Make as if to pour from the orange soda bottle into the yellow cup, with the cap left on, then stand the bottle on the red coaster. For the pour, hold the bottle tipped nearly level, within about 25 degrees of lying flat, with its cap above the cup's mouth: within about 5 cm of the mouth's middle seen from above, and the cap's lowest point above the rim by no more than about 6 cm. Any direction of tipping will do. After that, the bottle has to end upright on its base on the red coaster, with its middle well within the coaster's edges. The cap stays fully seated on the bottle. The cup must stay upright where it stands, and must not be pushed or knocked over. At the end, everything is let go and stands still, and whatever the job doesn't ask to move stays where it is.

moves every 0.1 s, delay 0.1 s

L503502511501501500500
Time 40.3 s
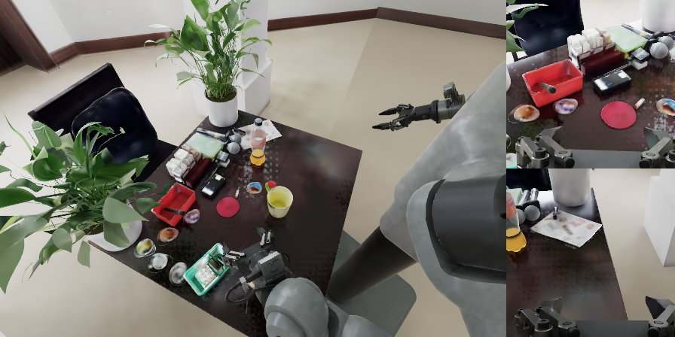C553 R616656426433560544555501583090e724585323 L489655313462559571588500547090e587610207

L505504521502502501500
L510506541504504502500
L514508555505505502500e472517504
L517509563506506501500e466521507
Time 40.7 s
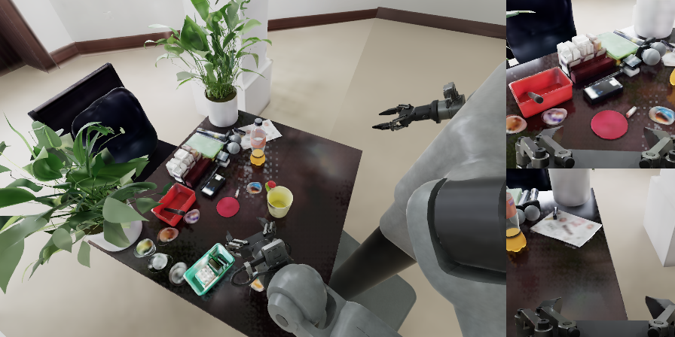C553 R616656426433560544555501583090e724585323 L492657324463556574589500545090e583615210

L519512562506506501500
L518511563506506502500
L517511562506506501500
L517511563506506501500e470529528
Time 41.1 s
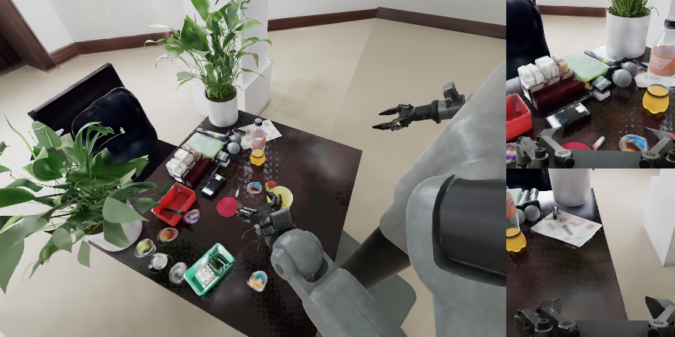C553 R616656426433560544555501583090e724585323 L499661349468549581593499538090e572626216

L516512562505505502500e472528531
L516513561505506502500
L515513562506505501500
L512515562505505501500
